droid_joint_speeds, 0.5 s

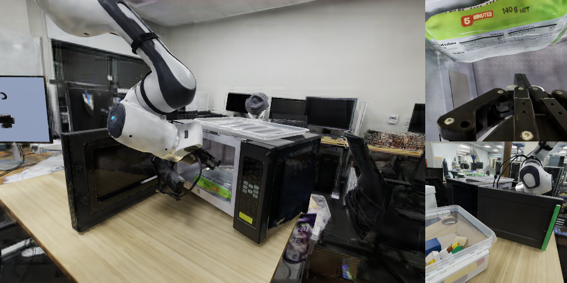R joints 12 25 -32 -122 153 147 -135, 659 -227 146, 88 -14 -45, 25 95 19, 0. Camera 141 -573 363, 79 56 -23, 59 -81 6

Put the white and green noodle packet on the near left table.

[-0.05, 0.35, 0.04, 0.38, 0.04, 0.02, 0.13, 1.00]
